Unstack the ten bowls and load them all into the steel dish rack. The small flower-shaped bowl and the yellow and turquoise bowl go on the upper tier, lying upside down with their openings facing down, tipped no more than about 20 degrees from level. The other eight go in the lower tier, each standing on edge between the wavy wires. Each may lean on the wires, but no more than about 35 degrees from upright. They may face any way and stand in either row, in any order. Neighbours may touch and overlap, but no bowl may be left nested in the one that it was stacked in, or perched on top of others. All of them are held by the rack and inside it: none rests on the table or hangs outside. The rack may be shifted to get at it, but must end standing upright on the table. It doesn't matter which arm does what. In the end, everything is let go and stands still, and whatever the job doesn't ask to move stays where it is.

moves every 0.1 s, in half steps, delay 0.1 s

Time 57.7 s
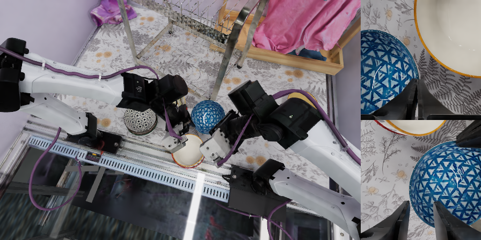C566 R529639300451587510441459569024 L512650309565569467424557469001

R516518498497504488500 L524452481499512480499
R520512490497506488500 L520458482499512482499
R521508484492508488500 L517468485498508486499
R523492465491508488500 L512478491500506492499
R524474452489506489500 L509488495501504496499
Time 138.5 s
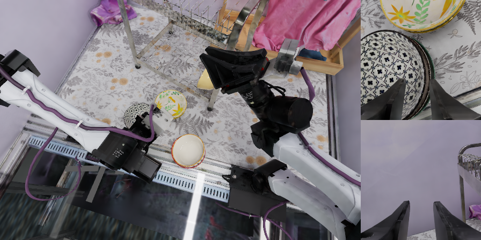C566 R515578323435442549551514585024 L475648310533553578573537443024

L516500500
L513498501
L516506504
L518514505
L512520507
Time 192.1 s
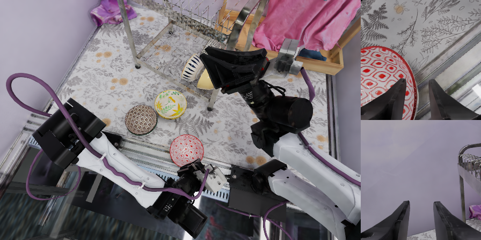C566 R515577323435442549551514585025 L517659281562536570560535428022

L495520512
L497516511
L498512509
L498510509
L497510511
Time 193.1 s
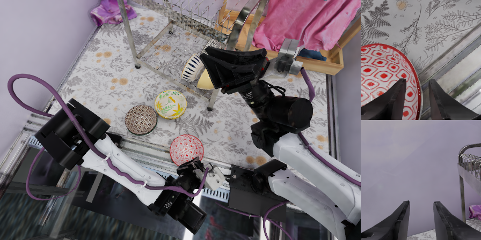C566 R515577323435442549551514585025 L517662283561536571560537429022

hold
L499500498498500501477
L499500498498500501477
L499500498498500501485
hold
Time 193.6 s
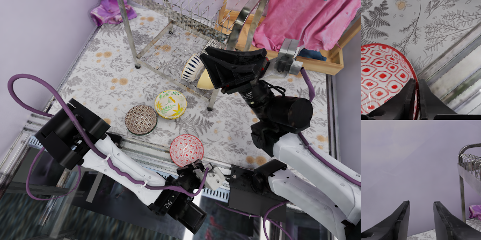C566 R515577323435442549551514585025 L517662283561536570560537429004

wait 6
L496494501
L494488502501500504496
L493476504
L491464505504500505496
L498440499500500500496
L509412494496500493496
L516412489492500488496
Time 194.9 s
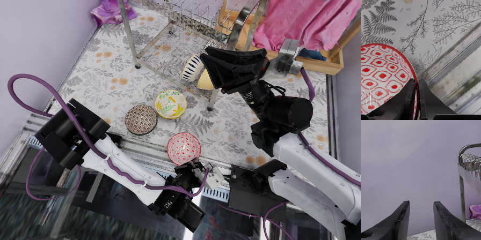C566 R515577323435442549551514585025 L514662284558538572557543430004

L518422489494500485496
L511444495497500488496
L508462498498500492496
L508464498498500492496
L509464495498500492496
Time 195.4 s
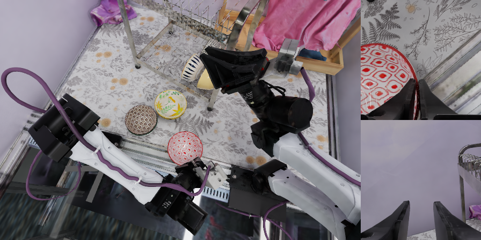C566 R515577323435442549551514585025 L515656283559538571558540429004

L509464495498500492496
L509468495498500492496
L506480498
L502492501
hold
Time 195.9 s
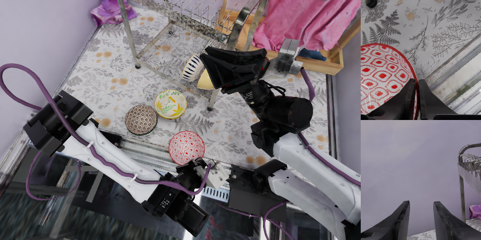C566 R515577323435442549551514585025 L517651282561538570560536428004

hold
hold
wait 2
L507476511494498487496
L514450519484496473496
L513430534476494459496
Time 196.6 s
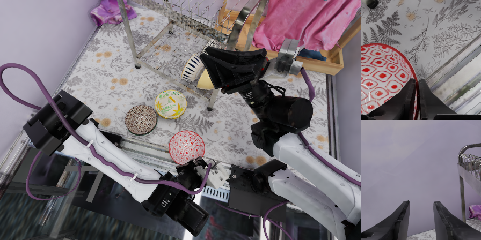C566 R515577323435442549551514585025 L517651283561538570560535428004

L508418545470494450496
L501426556467494449496
L501438558467494449496
L500448560467496449496
L501454556467498447496
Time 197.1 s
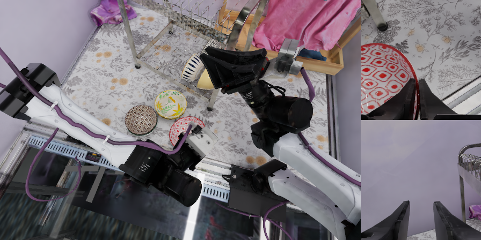C566 R515577323435442549551514585025 L516636295566531568570506429004

L502458551465502447496
L504458546464506445496
L507458542464510444496
L509458539466512443496
L510458537467514441496
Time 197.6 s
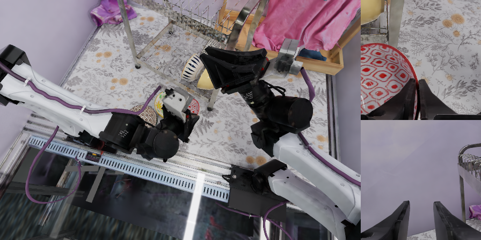C566 R515577323435442549551514585025 L512628311568522570574476437004

L511454534467516439496
L509452533469518438496
L508448531470520436496
L508444529471520431496
L508440529472522427496
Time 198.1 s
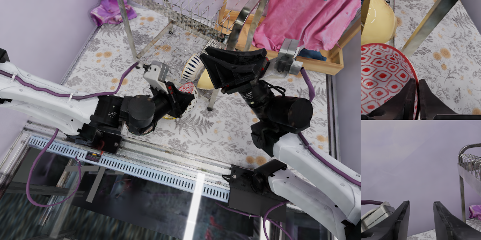C566 R515577323435442549551514585025 L508623326569512572566449445004

L510440528474524426496
L509438526475524424496
L509432526476526421496
L507428527478526419496
L507424533480526420496
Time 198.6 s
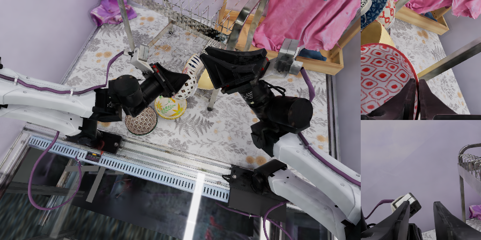C566 R515577323435442549551514585025 L504619340566500575550425456004

L509428535483524422496
L514434529487526429496
L518440522488528433496
L523440516491530436496
L525436516493532438496
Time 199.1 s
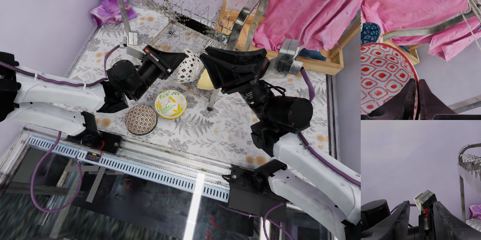C566 R515577323435442549551514585025 L502615356560490579528410467004

L532432520494532439496
L538424525495532437496
L543420530498530438496
L545436537497530445496
L541446536499530452496
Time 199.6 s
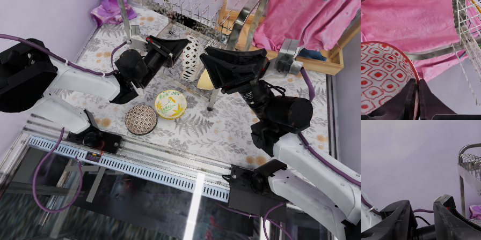C566 R515577323435442549551514585025 L505613369557484580508403475004

L540454539501530458496
L536464542503532466496
L535468544504536470496
L534466524507536473496
L527468522508536477496
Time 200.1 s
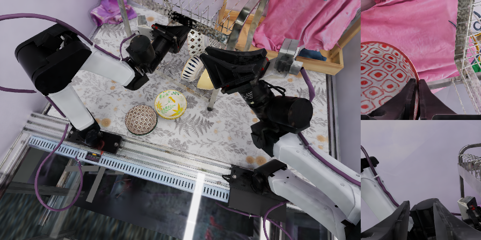C566 R515577323435442549551514585025 L508615386556483581498402481004

L522470521511536480496
L519468526512534482496
L511480534509532489496
L511490534509532494496
L514498529507532496496
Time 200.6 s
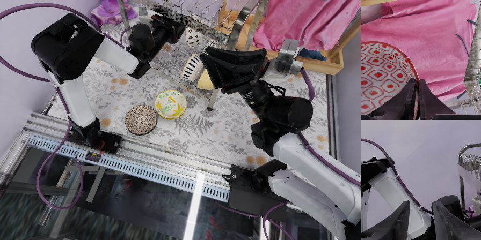C566 R515577323435442549551514585025 L507618400558485580497401483004

L521514530503534503496
L525526522500534508496
L529526517499534513496
L531512498504532507496
L536512488504534507496
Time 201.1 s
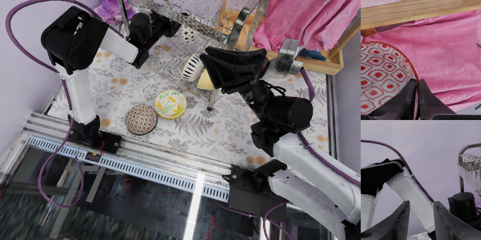C566 R515577323435442549551514585025 L505625412562494578505401489004

L541510483506534507496
L541510485505534505496
L539506485505532505496
L532498481506528500496
L533492478508528498496
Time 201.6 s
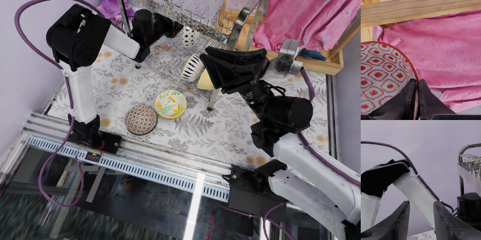C566 R515577323435442549551514585025 L507632415567503574513401493004

L535486478509528495496
L538486479509528495496
L538486479509528495496
L536486480509528495496
L533484478509528494496
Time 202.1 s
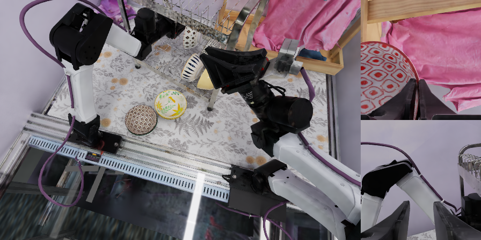C566 R515577323435442549551514585025 L510634416570508571517402494004

L531480475510526491496
L526476474509524489496
L524474475509522489496
L524470475511522489496
L522470475511522489496
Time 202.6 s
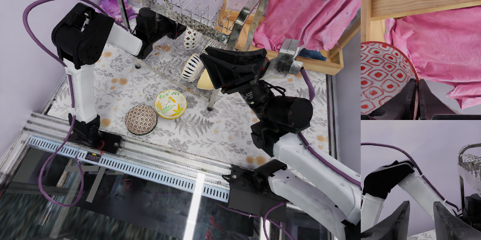C566 R515577323435442549551514585025 L511636416571510570519402494004

L522470475511520489496
L517468479511516489496
L514468482509514489496
L509472487508510492496
L506478492506506492496
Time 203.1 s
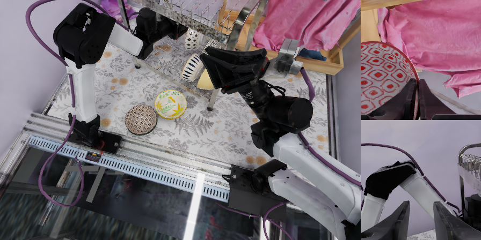C566 R515577323435442549551514585025 L513634414576506564516402490004

L501486498503502495496
L501494502
hold
L499504504
L499506502
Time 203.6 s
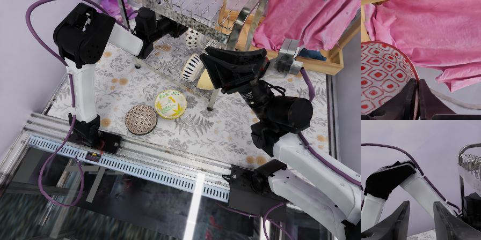C566 R515577323435442549551514585025 L514631413578502562512402487004

L499506502
L499506502
L498506501
L498506501
L498506501
L498506501
L499502498498498494496
L499498498497498488496
L500502494496498486496
L501506489496500485496
L499512490497500488496
L495516491498500492496
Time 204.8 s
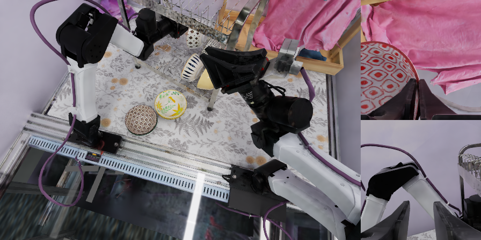C566 R515577323435442549551514585025 L514632414578500563508401490004

L494522491
L494524491
L492528492498500499496
L491530490
L493524489
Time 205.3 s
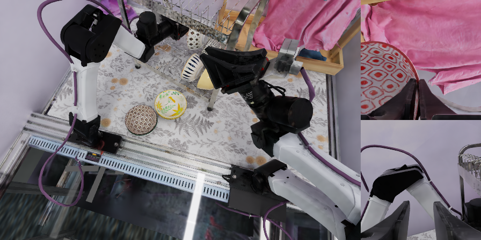C566 R515577323435442549551514585025 L514634414578498563505401491004

L494518487
L495512489
L495510489
L495510489
L495512489
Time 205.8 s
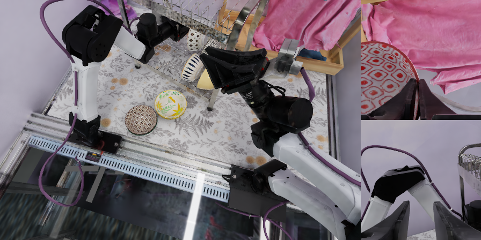C566 R515577323435442549551514585025 L514635414578498563505401491004

L495510491
L498506492
hold
hold
hold
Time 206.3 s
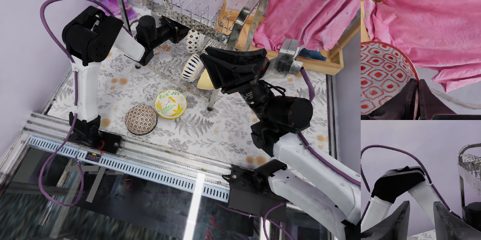C566 R515577323435442549551514585025 L513637412578499563505400492004

hold
L495508504501498504496
L491514506502498506496
L497514503505498509496
L502512501506498513496
L502510501505498511496
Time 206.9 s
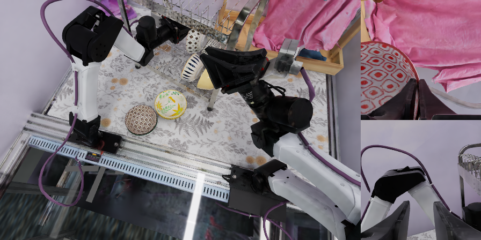C566 R515577323435442549551514585025 L513637412578499563506401491004

L501510502503498510496
L499508504502498508496
L497508505502498508496
L499508504500498508520
L499508504500498508520
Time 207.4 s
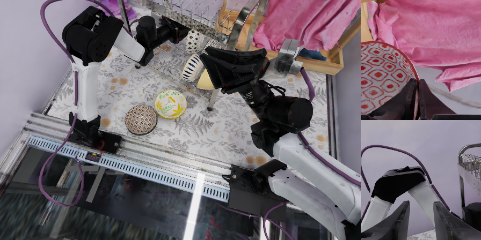C566 R515577323435442549551514585025 L513638412578499563507401489004

L499506504500498506518
L499502504
hold
hold
hold
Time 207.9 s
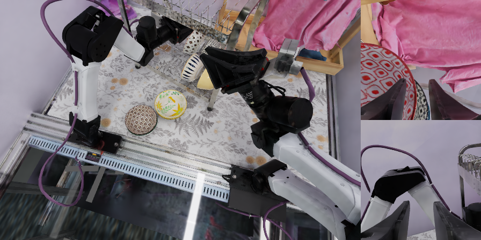C566 R515577323435442549551514585025 L513639413577501563510401489022

L495496504
L489492505
L485488506
L481486507
L479484508
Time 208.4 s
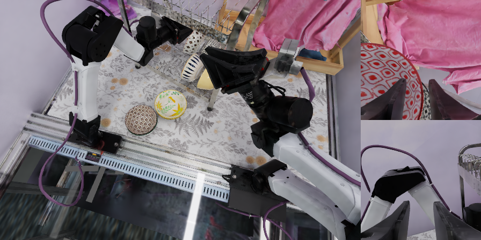C566 R515577323435442549551514585025 L512640413577503564511401491022

L481484505
L486486502
L493488498
L496490495
L498490494
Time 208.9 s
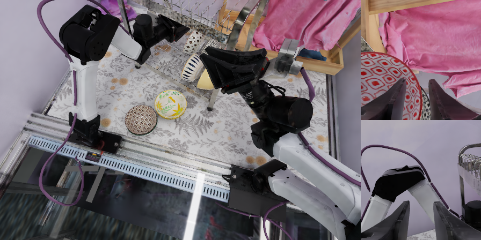C566 R515577323435442549551514585025 L509639415576502565511401490022

L500490494
L498488494
L499490496
L499492496
hold
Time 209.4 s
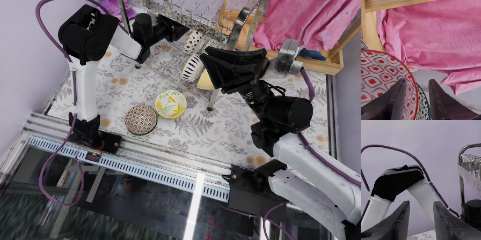C566 R515577323435442549551514585025 L509638415577502564511401489022

hold
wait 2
L498490501500494500500
L498478499501488498500
L497458490505484496500
L495444483507480496500
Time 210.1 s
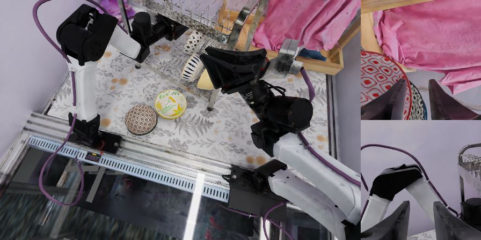C566 R515577323435442549551514585025 L508635415576500565510401488022

L502442460511480495500
L505444443514480496500
L509466427513482503500
L511482420512484505500
L508492440510486506500
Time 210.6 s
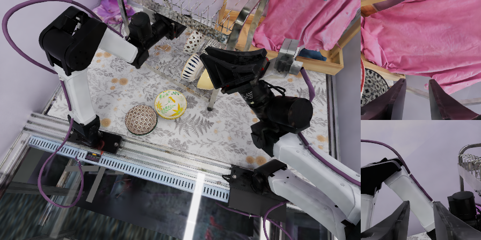C566 R515577323435442549551514585025 L509624405571494570509402482022

L508504440508488512500
L510514437507488517500
L508520440505488519500
L511530433502490524500
L507544434500488531500
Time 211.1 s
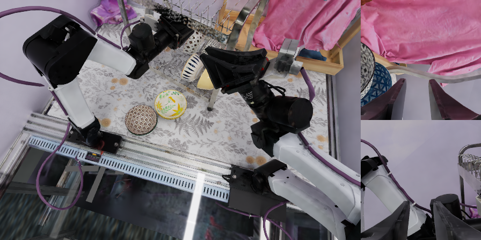C566 R515577323435442549551514585025 L512621390569493572514404477022

L502558431497486536500
L496566426497488540500
L490570426498488544500
L484576426498488546500
L484568448498490540500
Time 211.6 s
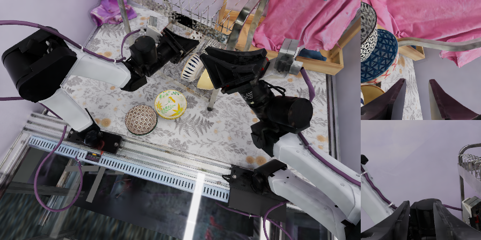C566 R515577323435442549551514585025 L513624374568502573529408475022

L484570448500490544500
L481574445502490551500
L480572451501490548500
L480568443502492551500
L474570451503490557500
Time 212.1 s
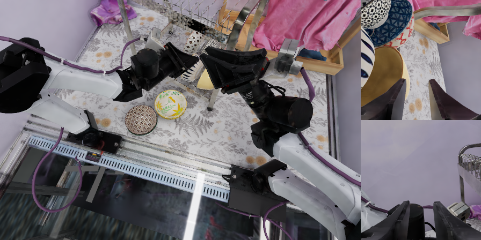C566 R515577323435442549551514585025 L512628361567513573546415473022

L471574446505490565500
L473566441508492568500
L471558448511492570500
L471546456513490569500
L470538458514490567500
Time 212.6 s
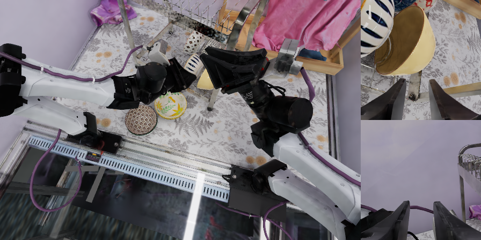C566 R515577323435442549551514585025 L510635348561529574568434469022

L466536460517490568500
L462534461517492568500
L458532462518492568500
L456532462520492567500
L455536463521494569500
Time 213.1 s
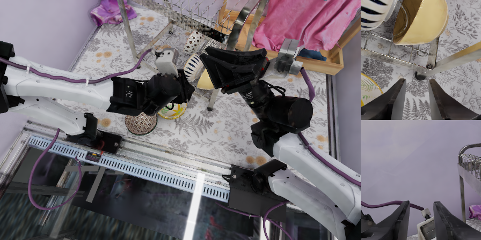C566 R515577323435442549551514585025 L508635338552540575583458464022

L453536463523494570500
L451532466523494568500
L452526468524494566500
L452524470526494563500
L461520469528496559500
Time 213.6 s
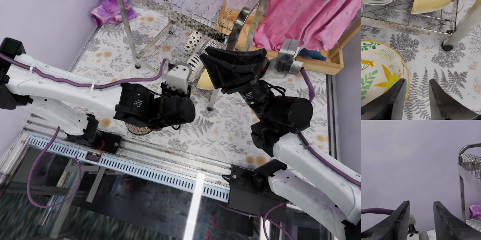C566 R515577323435442549551514585025 L504637328541549577590490458022

L469514471528498550500
L476510480526498541500
L478514494524498535500
L481518505523496531500
L484522509522496527500
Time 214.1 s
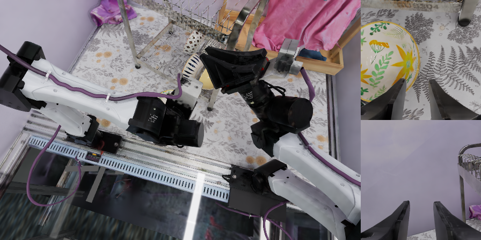C566 R515577323435442549551514585025 L502639321532551579588513455022

L489522507521498525500
L491520505520500521500
L495516504520500521500
L495516504520500521500
L495512505520500519500
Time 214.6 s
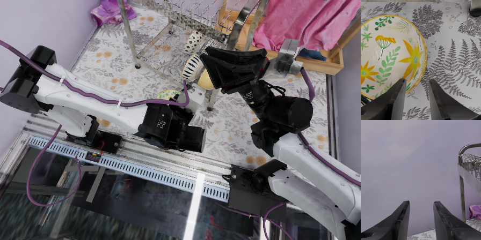C566 R515577323435442549551514585025 L501644321528552581587523455022

L493508506519500516500
L494500508518498514500
L494500508518498512500
L494500508518500512500
L494500508517500510500
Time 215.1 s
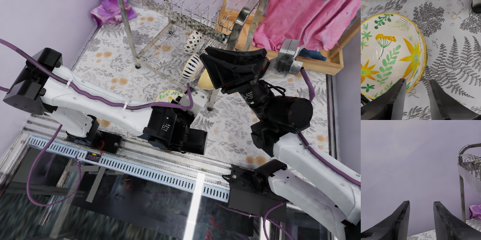C566 R515577323435442549551514585025 L501645320526552582586526456022

L494500508515500508500
L496498507510498506500
L497494505507498502500
L499494502
hold
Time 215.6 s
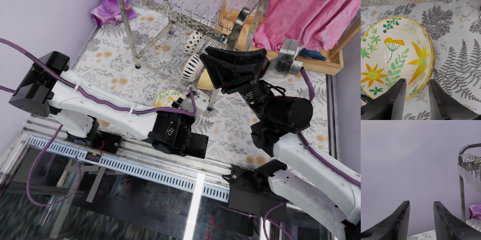C566 R515577323435442549551514585025 L500645321524547585584533458022

hold
hold
hold
L519510507497502497500
L536518517496504493500
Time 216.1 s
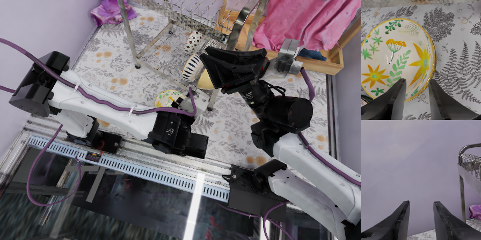C566 R515577323435442549551514585025 L500644321524546585585533458022

L541528528496502493500
L538538539
L518552545499500502500
L505558540500500508500
L499548527498502509500
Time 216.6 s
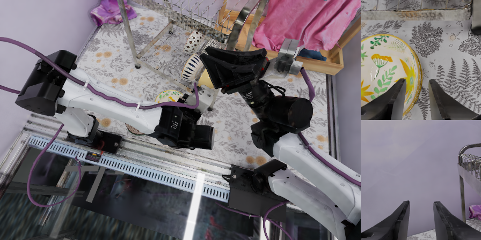C566 R515577323435442549551514585025 L506648326526545586587529459022

L500534515498502507500
L500522508497502505500
L497520505497502505500
L495520505497502505500
L498526509497502503500
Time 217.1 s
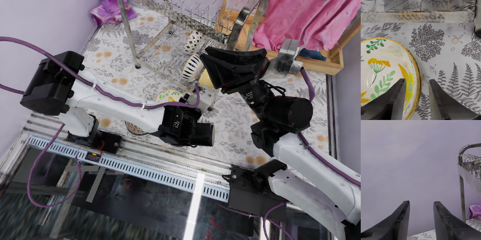C566 R515577323435442549551514585025 L507650328525545586586530459022

L503530512496502501500
L501534510
L502530506
L499528502
L498526501
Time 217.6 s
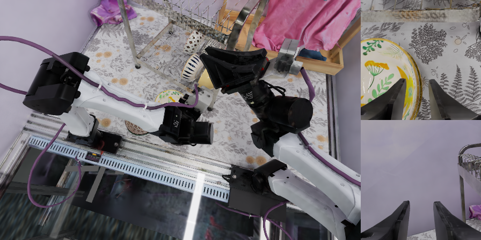C566 R515577323435442549551514585025 L506654330525544586586530459022

L494526502497502503500
L492526502495502505500
L492524500495500505500
L494518500
L496514499
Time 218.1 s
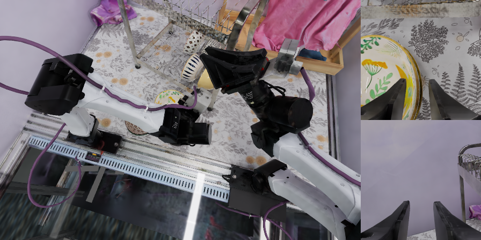C566 R515577323435442549551514585025 L506657331525545586586531459022

L496512499
L496510499
L496512499
L496510499
L498508499
